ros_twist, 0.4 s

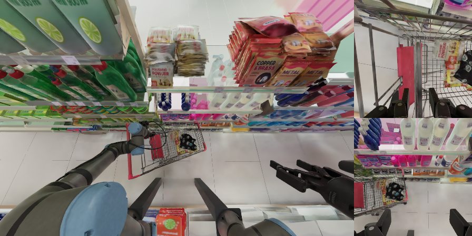R 376 -358 636, 45 1 -89, 3 -100 0, 88. L 548 255 120, 1 -5 -100, 22 -97 6, 34. Camera 403 9 1011, 34 1 -94, 0 -100 0

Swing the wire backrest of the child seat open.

right_twist: {linear: {x: 0.000, y: 0.000, z: 0.000}, angular: {x: 0.00, y: 0.00, z: 0.00}}
right_gripper: {position: 0.088}
left_twist: {linear: {x: 0.002, y: 0.003, z: -0.047}, angular: {x: 0.00, y: 0.00, z: 0.00}}
left_gripper: {position: 0.034}
